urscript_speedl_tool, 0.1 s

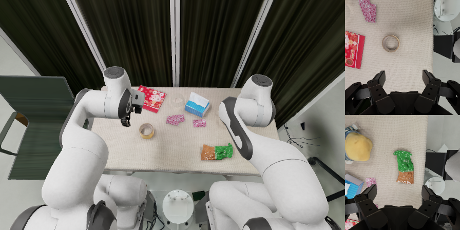R 299 845 432, -2 100 -2, -8 -2 -100, 85. L -202 835 469, -2 100 2, -9 2 -100, 71. Camera 1151, 1 86 50, 100 -1 0

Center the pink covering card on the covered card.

speedl(in_tool([0.000, 0.000, 0.000, 0.00, 0.00, 0.00]), a=5) # right
rq_move(0) # right
speedl(in_tool([0.179, -0.143, 0.131, -0.01, -0.01, 0.09]), a=5) # left
rq_move(42) # left
